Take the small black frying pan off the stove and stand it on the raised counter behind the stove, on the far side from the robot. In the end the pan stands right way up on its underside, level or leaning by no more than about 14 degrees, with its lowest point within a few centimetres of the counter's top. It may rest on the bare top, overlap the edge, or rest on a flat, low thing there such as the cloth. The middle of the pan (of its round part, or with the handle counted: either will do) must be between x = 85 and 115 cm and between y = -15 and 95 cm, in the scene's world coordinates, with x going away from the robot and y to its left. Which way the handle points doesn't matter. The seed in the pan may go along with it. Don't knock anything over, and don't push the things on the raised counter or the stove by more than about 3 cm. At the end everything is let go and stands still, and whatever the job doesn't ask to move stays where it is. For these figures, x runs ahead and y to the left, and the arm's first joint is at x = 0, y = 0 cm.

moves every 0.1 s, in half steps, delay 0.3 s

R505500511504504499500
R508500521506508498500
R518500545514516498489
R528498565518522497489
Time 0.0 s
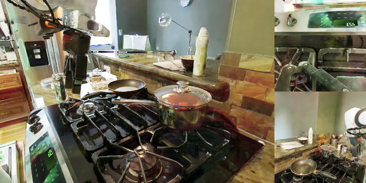C521 R451544363485596475442512581088e364446319

R539498583524528496482
R546496593526532497490
R542496580522528498492
R543494584522530498490
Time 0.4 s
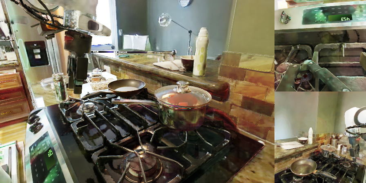C521 R452544367485597480446509584076e365445319

R547494589524532498490
R540494580522528498492
R541496584522530498489
R544498592524532498489
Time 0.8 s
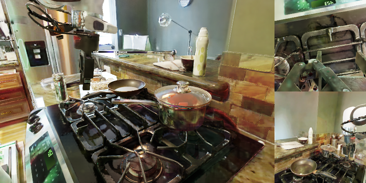C521 R456544378486599493458500591064e369444321

R539498583522528498489
R540500587522528498488
R544502592524530498489
R539502583522528498493
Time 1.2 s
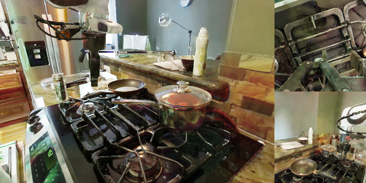C521 R462544391489599509473488596046e373443324

R540508587522528498500
R542512592524530498500
R537510583522528498500
R535518584522528498500
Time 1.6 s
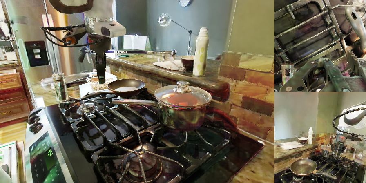C521 R466545402493597521485478596034e377442326

R535520582522528498500
R531520575520526499500
R526522565516524498500
R521522556514520498500
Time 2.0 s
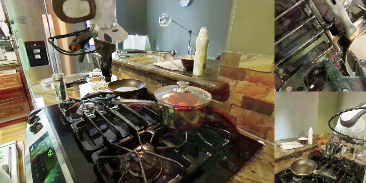C521 R471547413498594534498466594034e382441329

R517518547512518499500
R515516539512514499500
R512512530508512498500
R511510526508510498500
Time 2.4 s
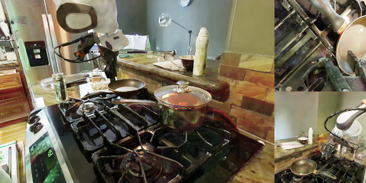C521 R475550422503591541507459591034e387440332

R511510524508508498500
R509510525508508498500
R509512525507508496500
R508512523505506496500
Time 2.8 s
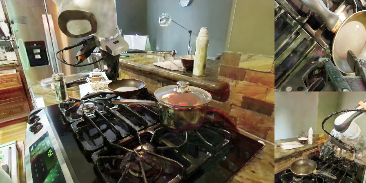C521 R476552425505589545512455589034e389440334

R507510517503504497500
R505506511
R506502509
R505500509
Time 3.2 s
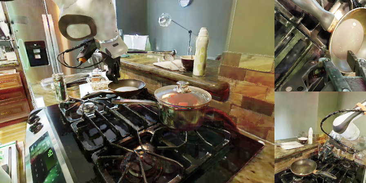C521 R477553428507588547515453587034e391441336

R505500509
R505500509
R504500507
R504500505
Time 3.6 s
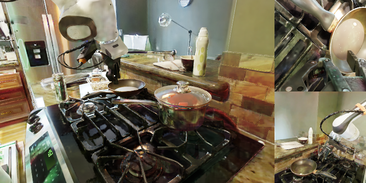C521 R477554428507588547516453587034e391441336

hold
hold
hold
hold
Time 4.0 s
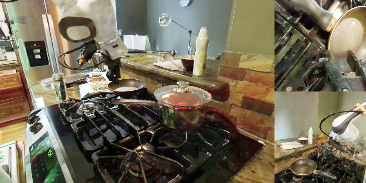C521 R477554429508588547516452586034e391441337

R505514505
R511530509
R517556518
R523576525
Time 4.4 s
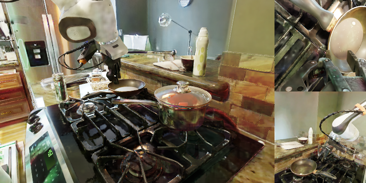C521 R477554429508588547515452586034e392441337

R523566523
R522564527
R519558530
R517548531
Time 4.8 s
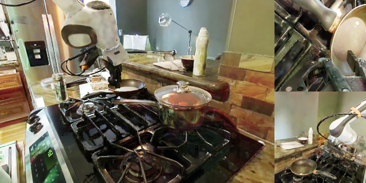C521 R478560431509587548515451586034e396441341

R514542527
R512530522500500500490
R511522518502500499490
R508512514502500499468
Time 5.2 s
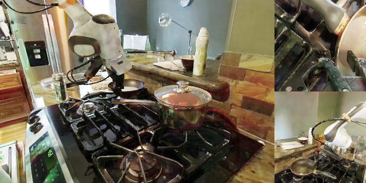C521 R480569434508588547516452586034e403443348

R507506511501500498476
R506500507499500498479
R504498505500500500490
R503496503500500500495
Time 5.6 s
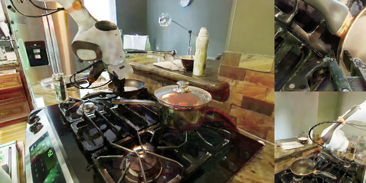C521 R481573436508588548516452586016e406445352

R503496503500500500495
R503496503500500500495
R503496503
R501482502
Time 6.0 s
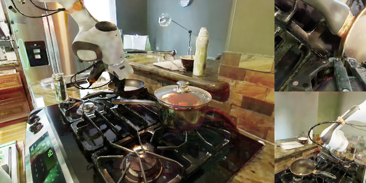C521 R481574437508588548516452586006e407445353

R501468502
R500444500
R498422499
R495418495
R492418492
R492436488
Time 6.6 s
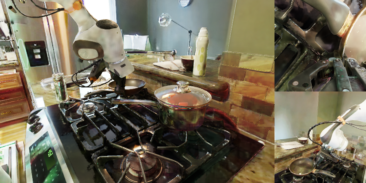C521 R482572438509588547514453587005e406445352

R491454484
R491468482
R491476482
R491478482
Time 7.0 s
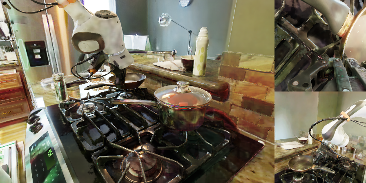C521 R483565439510588547514452587005e404443349

R491478482
R491478484
R492482488
R492488492
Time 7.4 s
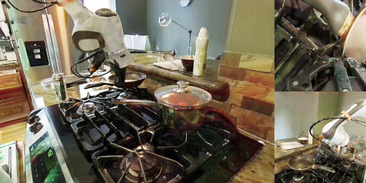C521 R483563439509588547515452586005e403443348

R493496496
R496502499
R501506502
R503506503
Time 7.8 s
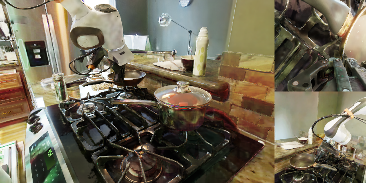C521 R482560437508587548516452586005e401442346

R504504505
R504504505
R504504505
R504504505
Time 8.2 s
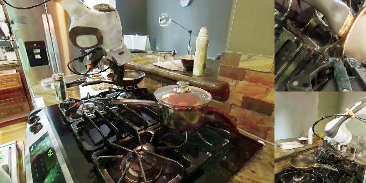C521 R481560436508588548516452586005e400442345

R504504505
R504504505
R504502507
R504500507
R506498507
R506498507
R505498505
R503500503
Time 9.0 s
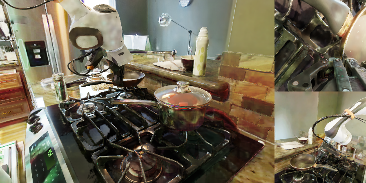C521 R481561436508588547516452586005e400442345

hold
hold
hold
hold
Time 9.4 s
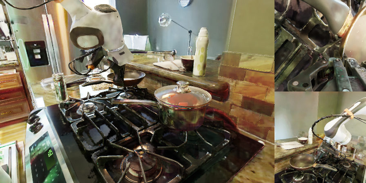C521 R481561437508588548516452586005e401442346

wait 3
R498484507
R495470514
R490434532
R483404546502504501495
R481380567503506503495
R480368580504506505495
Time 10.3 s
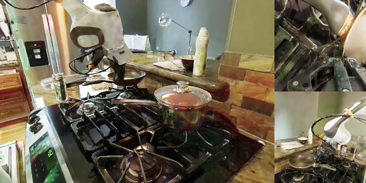C521 R482559439509588547515452586005e400442346

R491392583502506506495
R505422581500506506495
R517450578498506507495
R518478557497504505495
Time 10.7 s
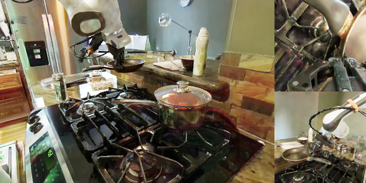C521 R481544450511586549516450585005e398442345

R527494563497504505495
R531502570496506507495
R537502583498506507495
R531500570497504505495
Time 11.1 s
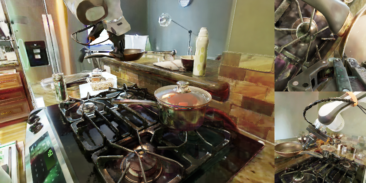C521 R482534461512586550518449584005e399442347

R533502576497504505495
R536502579497504505495
R540500587497504505495
R533500570497504505495
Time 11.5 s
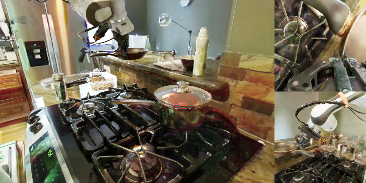C521 R486534472513586550521449583005e405445354

R536502573497504505495
R537502577497504505495
R542500586497506505495
R536500571497504505495
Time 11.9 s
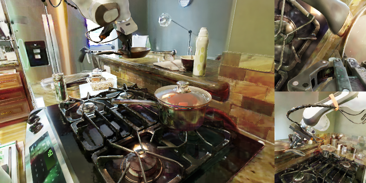C521 R489534482514586550522448583005e411448360

R539502574497504503495
R543504575497506503495
R548502584497506503495
R542502570497506503495
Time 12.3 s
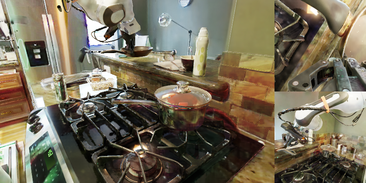C521 R493534493514585550524448582005e417453368

R543510573496504501495
R545516573494504502495
R545516573494504502495
R539514560
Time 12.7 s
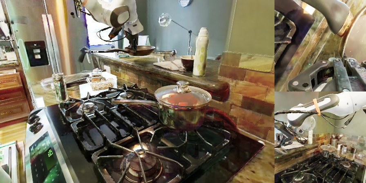C521 R497535504514585551526447581005e421460375

R536520548
R531524537
R526526528
R522524521
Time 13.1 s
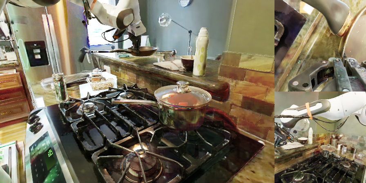C521 R501537514514585550528448581005e426470384

R519520516
R515512510
R514510505
R512512499
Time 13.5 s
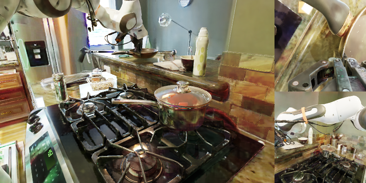C521 R504541519514585550528448581005e429476388

R511514495
R511516495
R509512495
R509506495
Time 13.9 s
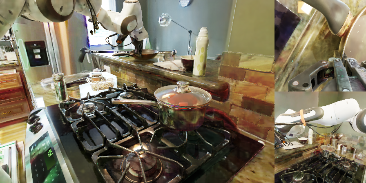C521 R504543521514585550528448581005e429479390

R509502495
R511498495
R511498495
R511498495
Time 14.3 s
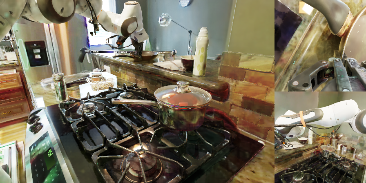C521 R504546521513586550528449581005e430480390

R509498495
R503500497
hold
hold
R500502500500500500523
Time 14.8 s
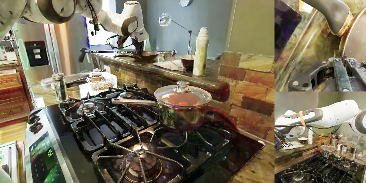C521 R506545520515586549528449581005e430480390

R500504500500500500523
R499504498500500500521
R499512496498500501511
R493504483498498501513
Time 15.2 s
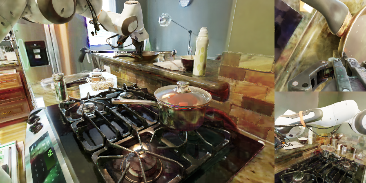C521 R506545520515586549528449581012e430481391

R489490474498498501512
R484456455496498501509
R478428433
R472422420495498504500
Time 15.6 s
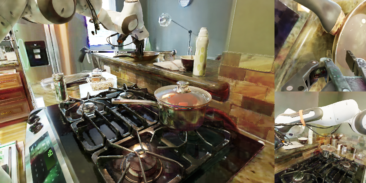C521 R506542521516585550528448581035e429480390

R466428414493498506500
R467464426493498506500
R468498442493498506500
R470524458493498506500
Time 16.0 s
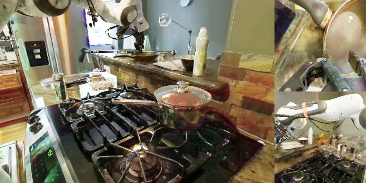C521 R507530518517584551528446580040e428475387

R475536468493496506500
R478536473495498505500
R479530475495498505500
R481526476497498505500
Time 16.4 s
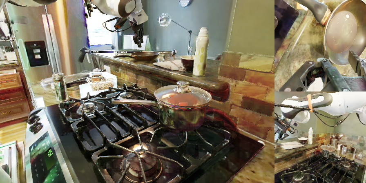C521 R505523513517585550528447580040e425468383

R484526479
R488528485
R492528492
R494522500
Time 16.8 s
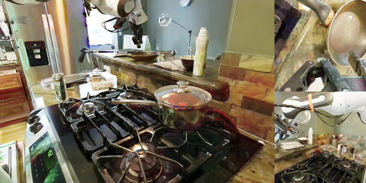C521 R504524511516586549529448581040e425467382

R497514505
R500504506
R502498506
R504496505
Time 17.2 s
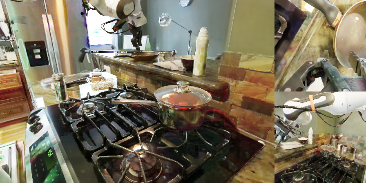C521 R502527509515586548529450581040e424466380

R504496505
R503496503
R503496503
R503498503
R503498503
R503498503
R501500504
hold
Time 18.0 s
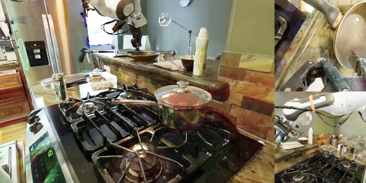C521 R502528509515586549528449581040e424466380

hold
R501504502
R501504502
R501504502
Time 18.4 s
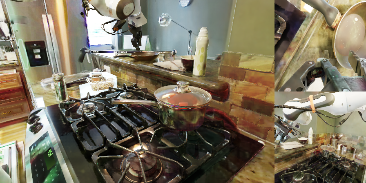C521 R502527510515586549528449581040e424466380

hold
hold
hold
hold
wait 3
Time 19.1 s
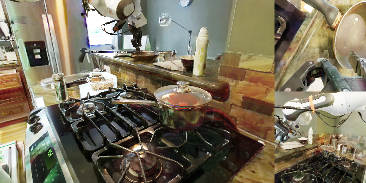C521 R503528510515586549528449581040e424466381

hold
hold
hold
hold
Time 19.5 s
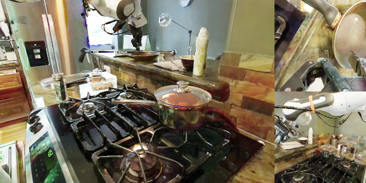C521 R503527510515586549528449581040e425466381

hold
hold
hold
hold
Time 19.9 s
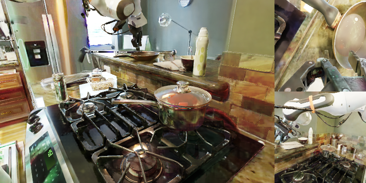C521 R503527510515586549528449581040e425466381

hold
hold
hold
hold
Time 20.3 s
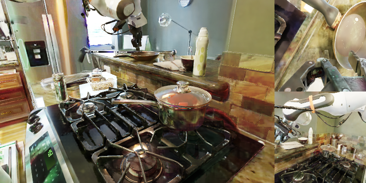C521 R502528510515586549528449581040e425466381

done
